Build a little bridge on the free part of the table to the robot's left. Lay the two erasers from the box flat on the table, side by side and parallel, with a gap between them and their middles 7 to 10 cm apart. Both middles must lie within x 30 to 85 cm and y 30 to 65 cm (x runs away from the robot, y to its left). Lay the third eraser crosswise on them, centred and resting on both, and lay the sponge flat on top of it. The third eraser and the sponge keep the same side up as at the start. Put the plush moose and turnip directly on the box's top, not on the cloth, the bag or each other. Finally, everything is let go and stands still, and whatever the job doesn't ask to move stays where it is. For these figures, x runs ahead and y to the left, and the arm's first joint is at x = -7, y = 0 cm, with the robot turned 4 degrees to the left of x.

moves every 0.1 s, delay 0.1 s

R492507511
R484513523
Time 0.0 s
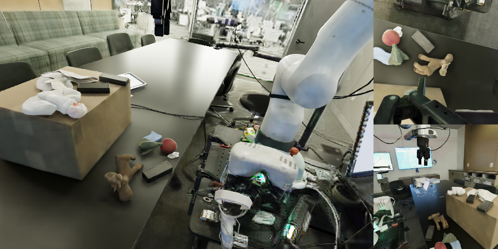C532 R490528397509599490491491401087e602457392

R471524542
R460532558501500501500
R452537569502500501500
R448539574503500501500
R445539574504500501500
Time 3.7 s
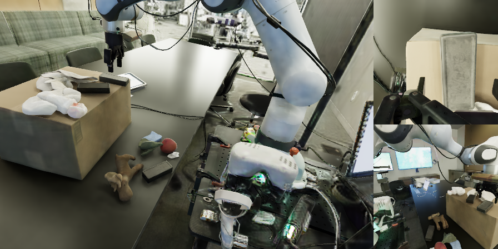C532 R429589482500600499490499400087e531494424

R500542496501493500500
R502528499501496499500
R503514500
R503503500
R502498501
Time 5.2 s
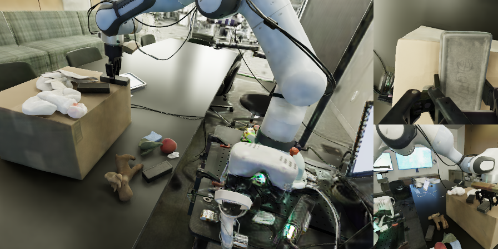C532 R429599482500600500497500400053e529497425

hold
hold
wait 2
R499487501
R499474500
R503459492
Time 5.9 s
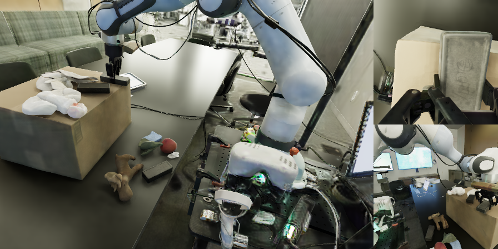C532 R429597482499600500497500400053e530494424

R509448483
R522455460499501498490
R533466439499502497490
R544486421499504497490
R549500412499505497490
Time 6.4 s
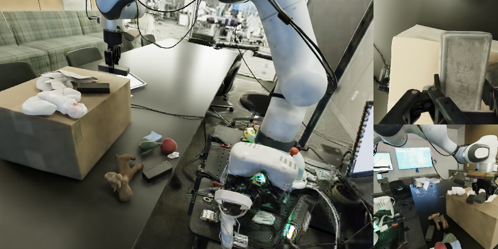C532 R433583469499600500497500400053e537483418

R551513411500506498490
R552519413500507499490
R547524415501508500490
R542526416501509500490
R533529417501510501490
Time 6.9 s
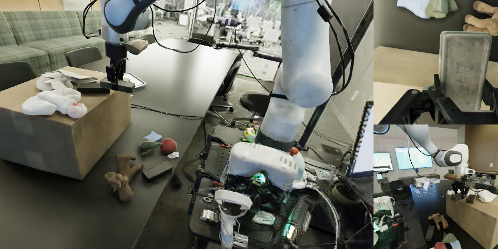C532 R447591435501600499492499400053e548470406

R525532418501510501490
R515536421501510501490
R506539423501510500490
R496543426501510500490
R486547428500510500490
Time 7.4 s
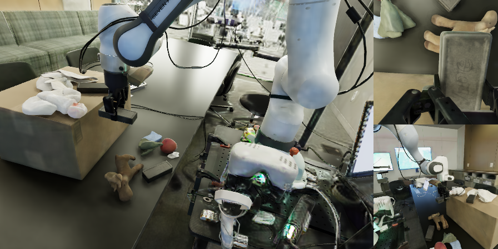C532 R454605399500600499482500402053e548470396

R477553431500510500490
R471558432501510500490
R466560433501510500490
R462561431501510500490
R460562431501510500490
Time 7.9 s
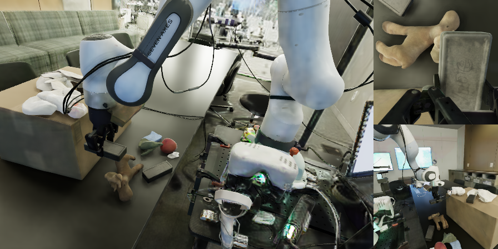C532 R451622374500600499474499403053e538478388

R459563431501509500490
R459565431502508500490
R459567432502507500490
R461570437502506500490
R463573442502505500490
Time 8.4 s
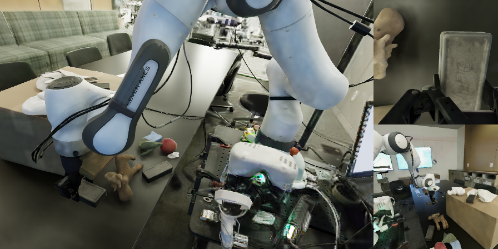C532 R443641346500600498468498405053e525496375

R468568459502504500490
R473563473503504499490
R478551489503503499490
R481540498503503499490
R485526503503503499490
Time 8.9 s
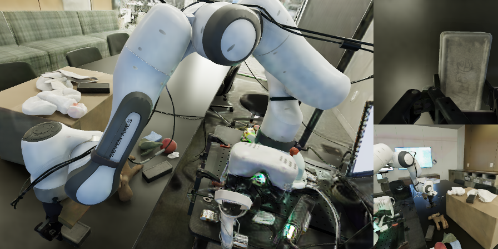C532 R437660333500600497467497406053e519515368

R488516504503503499490
R490510504503502499490
R492507504503502499490
R494507504503502499490
R494507503503502499490
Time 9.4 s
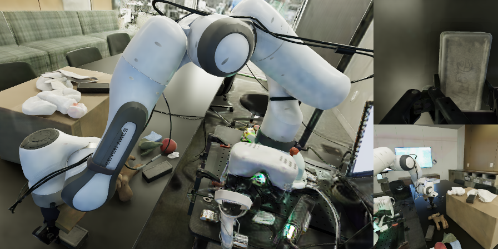C532 R436664335500600499466499406053e517520367

R494509500
R495510498
R496507498
R497504499
R498500500
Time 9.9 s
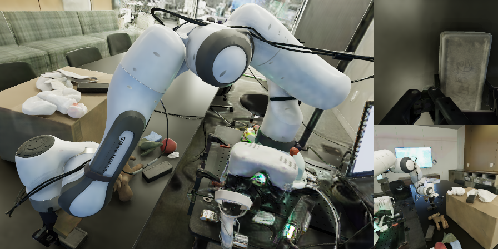C532 R435667334500600501465501406053e517523366

hold
hold
hold
R500498500499500500519
R500498500499500500519
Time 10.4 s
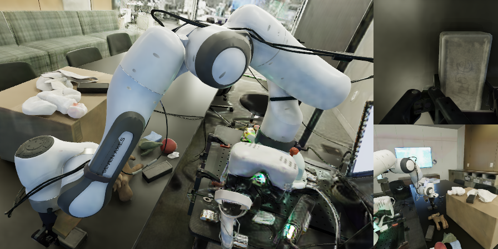C532 R434667334500600501465501406056e517524366

R500498500499500500519
R500498500499500500513
R502484502
R503470505
R514456524
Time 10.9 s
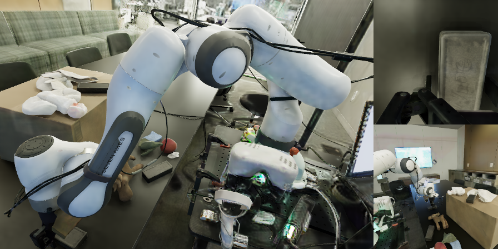C532 R433665334500600501465501406072e518521367

R527447542
R542447564499497499500
R552450577499494500500
R560456584498490500500
R564461585498487501500
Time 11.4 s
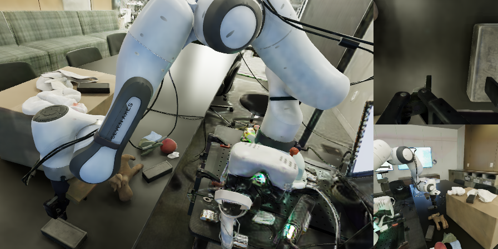C532 R440651355500600501466501406072e521504375

R566465584498484501500
R565468581498483502500
R564470579499482502500
R562472577499481503500
R560475576499481503500
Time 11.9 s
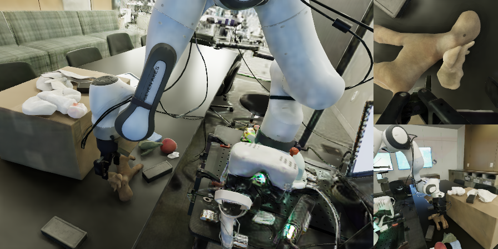C532 R459643388500600501481501402072e528488392

R558478576498481503500
R556481576498481504500
R554483576499481504500
R553486576499482504500
R552489575499482504500
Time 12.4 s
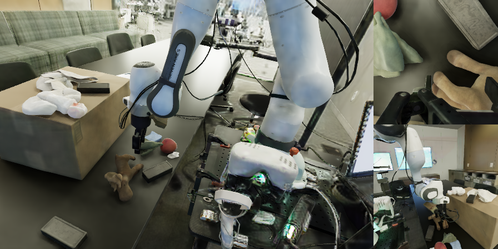C532 R478640421499600500500500400072e537480410

R546495567499485504500
R540500561500488504500
R527510539500491504500
R515518520500493504500
R505517503500494503500
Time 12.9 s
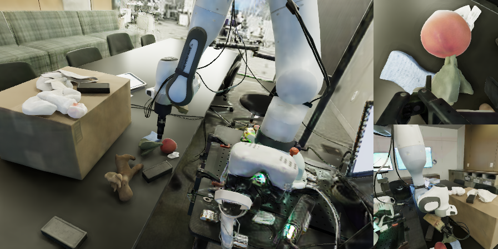C532 R492642445498600500509500400072e544479424

R500513495500495503500
R497506495500495503500
R495501498500495503500
R495499499501495503500
R495499498501496503500
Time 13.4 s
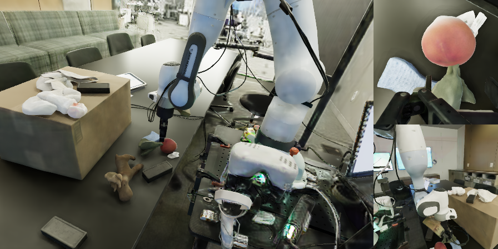C532 R493645445497600499512500401072e543482427

R497499498500497502500
R499500498
hold
hold
hold
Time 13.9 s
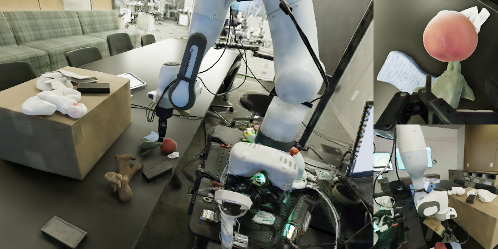C532 R492645444496600499514500401072e543482427

hold
hold
hold
hold
hold
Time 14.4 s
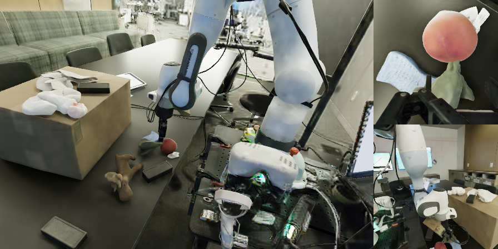C532 R492645444496600499514500401072e542484428

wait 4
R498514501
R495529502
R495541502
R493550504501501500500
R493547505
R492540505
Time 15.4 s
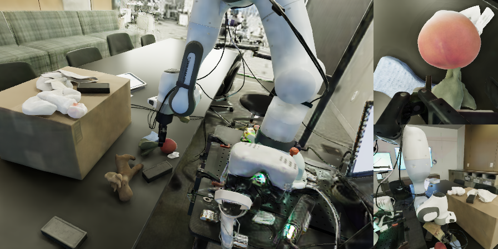C532 R492655443495600498513498401072e538489430

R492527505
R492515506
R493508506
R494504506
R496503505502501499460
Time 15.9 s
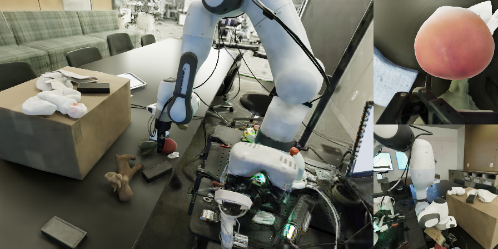C532 R491661444494600498514498401072e533496432

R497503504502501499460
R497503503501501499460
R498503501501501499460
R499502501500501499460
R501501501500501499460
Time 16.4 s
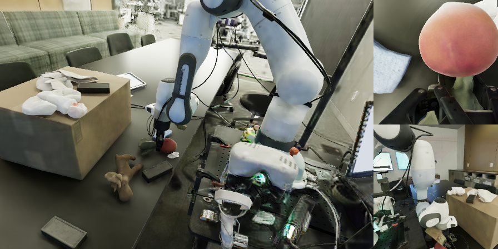C532 R490662445495600499514500401033e532496431

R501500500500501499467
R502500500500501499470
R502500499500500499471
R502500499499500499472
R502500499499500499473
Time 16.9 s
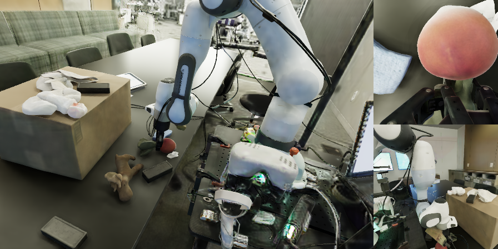C532 R490662445495600500513500401027e532496430

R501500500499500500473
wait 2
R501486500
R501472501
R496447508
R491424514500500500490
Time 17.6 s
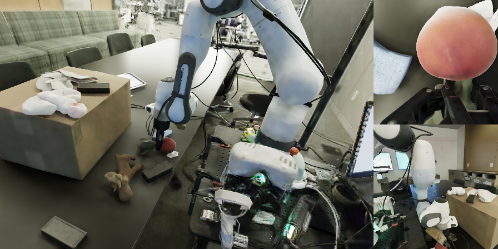C532 R489658446496600499512499401026e537491430

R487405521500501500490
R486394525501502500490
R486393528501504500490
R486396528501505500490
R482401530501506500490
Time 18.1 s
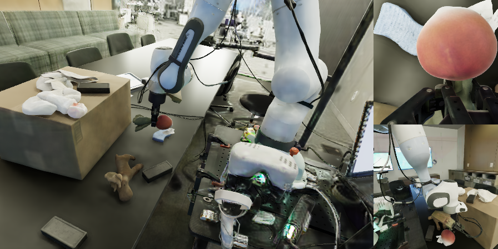C532 R480623457496600499504499400026e552475425

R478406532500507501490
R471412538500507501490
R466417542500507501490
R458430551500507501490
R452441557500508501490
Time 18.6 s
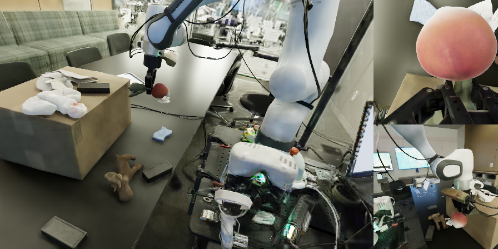C532 R469591472495600501494500400026e559469421

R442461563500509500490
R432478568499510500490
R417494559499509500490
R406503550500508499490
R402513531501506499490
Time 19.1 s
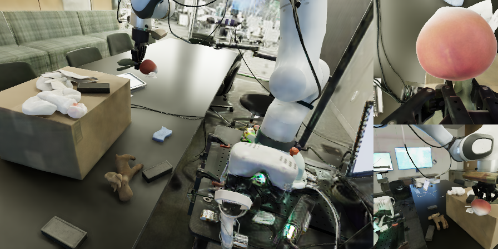C532 R449580489495600499484498401026e550478428

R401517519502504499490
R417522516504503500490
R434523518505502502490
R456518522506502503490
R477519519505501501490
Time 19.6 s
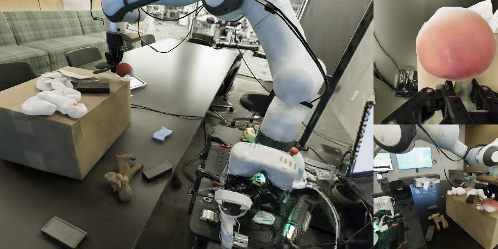C532 R424590490495600497481496402026e533500435

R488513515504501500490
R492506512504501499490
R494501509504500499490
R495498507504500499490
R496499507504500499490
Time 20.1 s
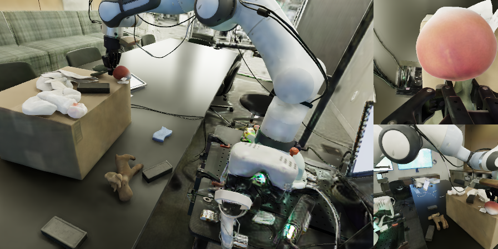C532 R422594492495600497480496402025e530507436

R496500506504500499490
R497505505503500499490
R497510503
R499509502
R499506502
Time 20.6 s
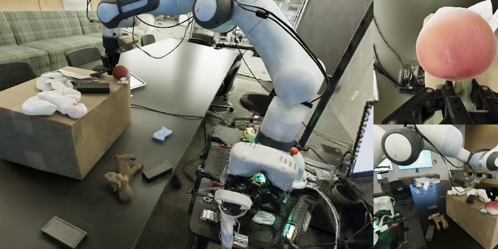C532 R421595493496600500481499402025e529508436

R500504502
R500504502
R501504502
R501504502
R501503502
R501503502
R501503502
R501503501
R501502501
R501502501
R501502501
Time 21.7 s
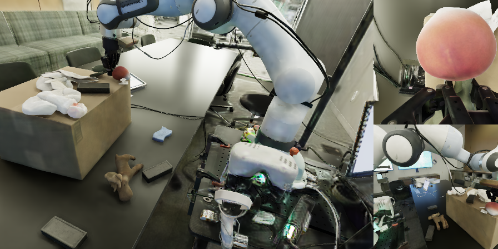C532 R421595494496600500480499402025e528509436

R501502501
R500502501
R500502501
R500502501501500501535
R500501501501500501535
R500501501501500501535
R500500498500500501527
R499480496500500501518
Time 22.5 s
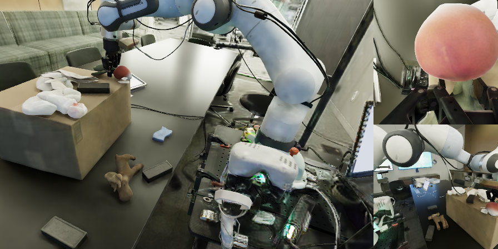C532 R422597495496600501480500402051e529509436

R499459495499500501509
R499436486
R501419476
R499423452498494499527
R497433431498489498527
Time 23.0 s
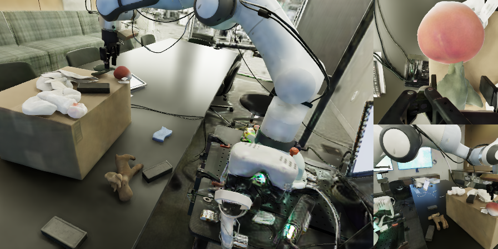C532 R420581492494600503481502402063e530503433

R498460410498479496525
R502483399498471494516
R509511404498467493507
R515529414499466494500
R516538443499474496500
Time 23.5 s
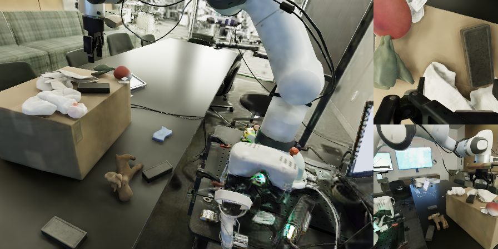C532 R415576459498600501510501401088e530493423

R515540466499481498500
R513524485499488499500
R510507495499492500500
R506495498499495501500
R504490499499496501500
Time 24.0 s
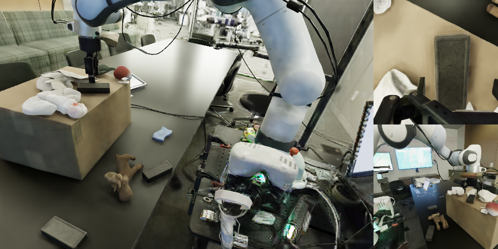C532 R418589450501600500523500403088e531491421

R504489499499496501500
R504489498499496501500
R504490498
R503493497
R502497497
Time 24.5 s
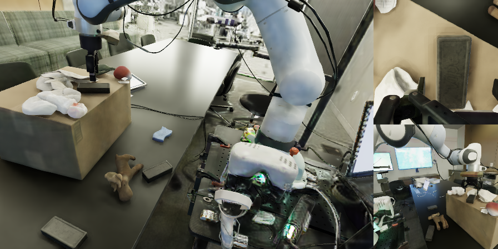C532 R419586451501600501527500404088e532490421

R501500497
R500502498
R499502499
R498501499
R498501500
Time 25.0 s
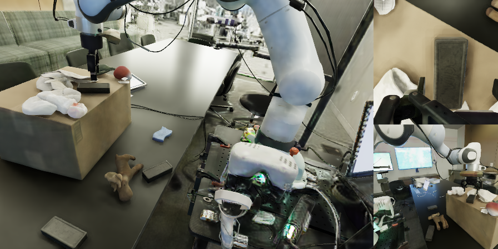C532 R420586450501600500527500404088e532489421

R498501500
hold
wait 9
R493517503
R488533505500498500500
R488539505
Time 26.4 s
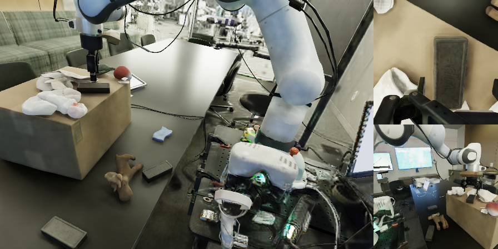C532 R419588450500600499527499404088e532491422

R489540505
R492526505
R494512505
R495501505
R496496504503499500500
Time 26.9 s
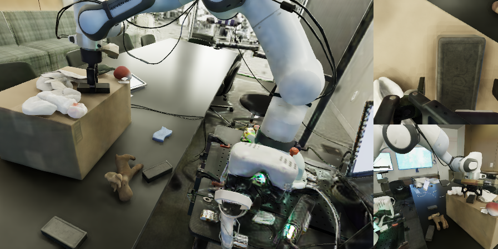C532 R417600451500600497528497404088e528496423

R497495504503499500460
R499497503503499499460
R500499502503499499460
R501501501502500499460
R502501500501500499460
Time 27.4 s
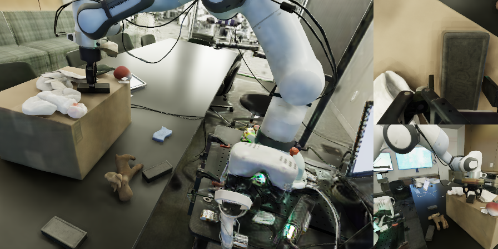C532 R416598451500600500529500404057e528496423

R502501501500501499460
R502501501500501499460
R502501501500501499460
R502501500500501499460
R502501500
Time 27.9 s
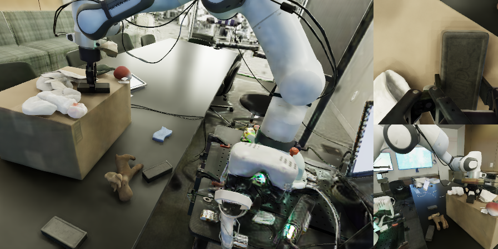C532 R416598451500600500529500404051e528497423

R502501500
hold
hold
hold
hold
R501488499
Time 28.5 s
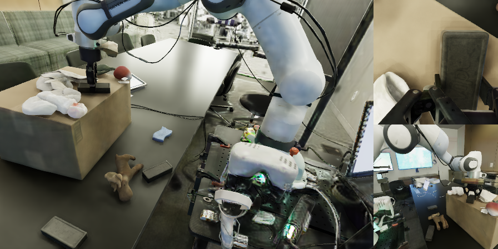C532 R416598452500600500528500404051e528496422

R501475499
R511457493
R522441487
R534441473499501501490
R545447459499502501490
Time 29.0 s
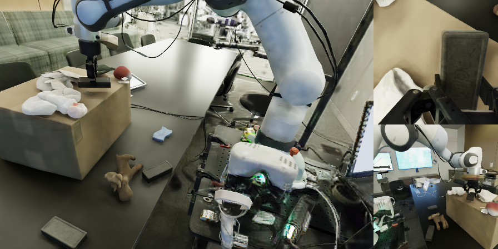C532 R418588451501600502528501404051e531491420

R545459436498505501490
R542468418498507501490
R531476405498510501490
R522480399499512502490
R514486399499514503490
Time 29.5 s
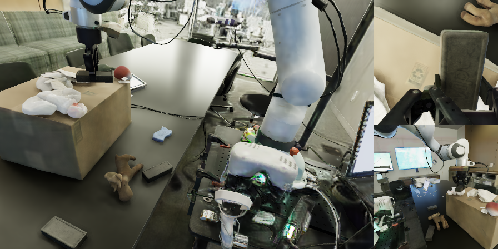C532 R428575421503600502518501402051e540477410

R510491402498515504490
R509504406498515504490
R509515410498516504490
R512533418498516503490
R513547425498516503490
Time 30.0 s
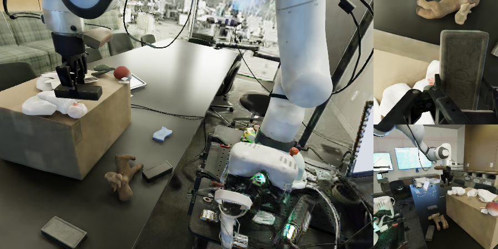C532 R430580386503600501498501400051e540475399

R514563439499515503490
R513575450499515503490
R513583462499515503490
R513587469499515503490
R513587473499515503490
